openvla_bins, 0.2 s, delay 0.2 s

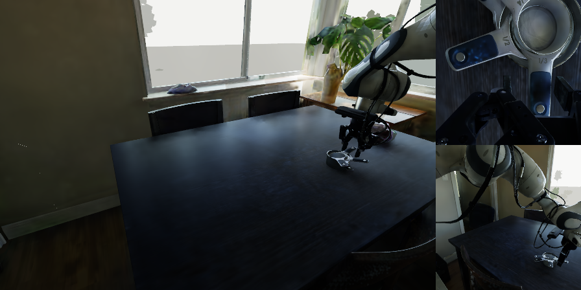R 539 28 881, -14 92 36, -44 -38 81, 53. Camera 475, 0 -89 -46

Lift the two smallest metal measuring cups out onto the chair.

128 128 128 129 128 128 154
